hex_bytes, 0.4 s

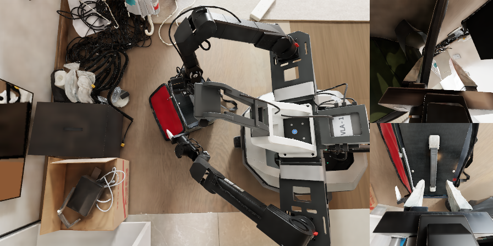R 34 964 337, -1 100 6, 91 -1 41, 49. L -66 1099 166, -57 46 68, -79 -52 -32, 60. Camera 1193, 0 98 18, 100 0 0

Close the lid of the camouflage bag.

A4681A7C38117C780B8217D28967DF797731A28680
